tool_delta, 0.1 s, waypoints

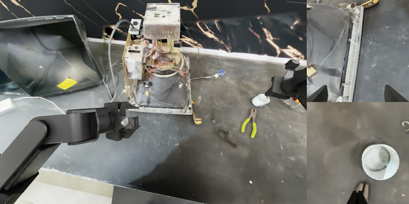R 486 435 292, 8 94 32, 95 2 -32, 1. L -55 375 158, 67 63 39, 7 47 -88, 55. Base. Camera 540, 0 87 50, 100 0 0

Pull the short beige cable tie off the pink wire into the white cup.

R502524503496499502499 L500500500500500500499 B500500499
